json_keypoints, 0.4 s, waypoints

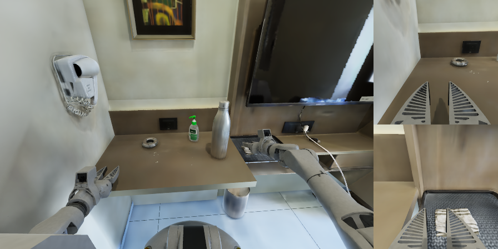R 526 -346 22, 89 7 -46, 8 -100 1, 45. L 265 370 62, 96 7 -28, 7 -100 0, 45. Base. Camera -241 26 555, 89 1 -46, 0 -100 0
{"right": {"points": [419.8, -354.3, 77.6, 523.5, -313.6, 22.2, 528.7, -378.9, 22.7]}, "left": {"points": [149.9, 361.0, 95.3, 267.3, 337.2, 61.9, 262.4, 402.3, 62.2]}, "base": [0.0, 0.0, 0.000]}

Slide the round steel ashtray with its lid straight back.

{"right": {"points": [383.5, -357.1, 109.7, 485.8, -309.0, 53.0, 492.3, -388.5, 53.6]}, "left": {"points": [149.9, 361.0, 95.1, 267.4, 337.6, 62.0, 262.3, 402.5, 62.2]}, "base": [-0.5, -0.1, 0.000]}
